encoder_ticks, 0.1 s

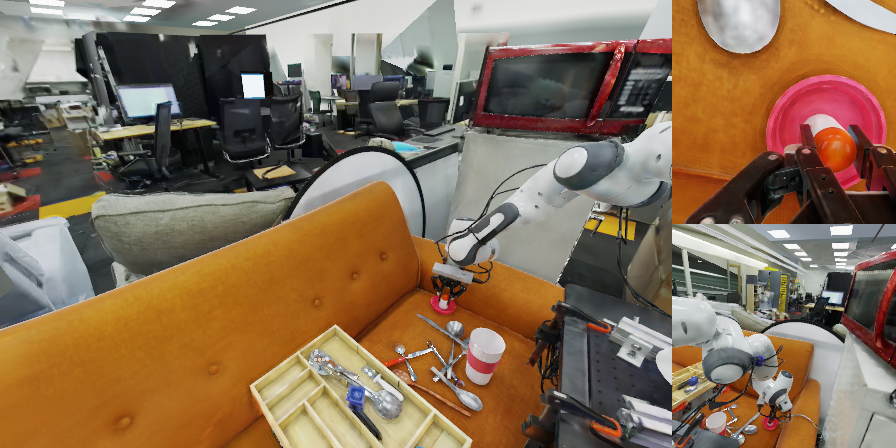R joints -53 90 20 -73 -26 150 56, 496 -307 95, -1 21 -98, 100 9 1, 30. Camera 335 585 903, 54 -68 -49, -79 -61 -3
1441,3067,2278,1213,1749,3749,2688,30

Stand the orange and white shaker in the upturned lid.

1447,3080,2278,1233,1750,3741,2686,0
